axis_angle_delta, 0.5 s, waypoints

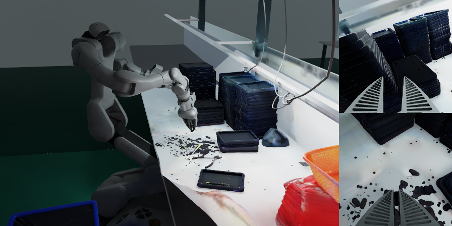R 495 101 81, 6 48 -87, 100 -9 2, 9. L 309 407 223, 82 44 -36, 34 -89 -31, 41. Camera 1001 -1668 841, -32 88 -34, 94 34 0

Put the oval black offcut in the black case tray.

right position: 8.1 -17.4 -0.6; rotation: 0.07 -0.04 -1.00 34.3; gripper: 0.8
left position: 0.0 0.0 0.0; gripper: 4.2
